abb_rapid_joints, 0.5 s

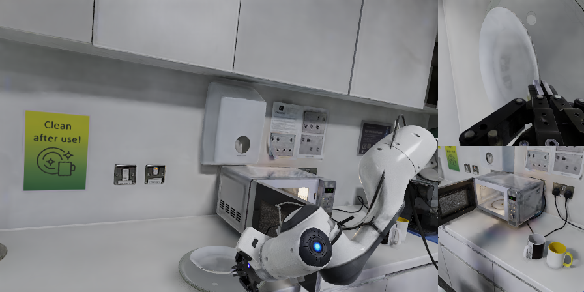R joints 28 31 37 -107 -88 119 30, 473 533 48, 80 -6 -60, -60 3 -80, 3. Camera -121 975 474, 86 -50 -10, -49 -87 11
MoveAbsJ [27.6,30.7,37.1,-107.2,-88.4,119.2,29.7], vmax, fine, tool0;
g_MoveTo 2.6;

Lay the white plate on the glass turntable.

MoveAbsJ [29.2,32.0,36.5,-107.4,-90.4,118.3,32.6], vmax, fine, tool0;
g_MoveTo 0.0;
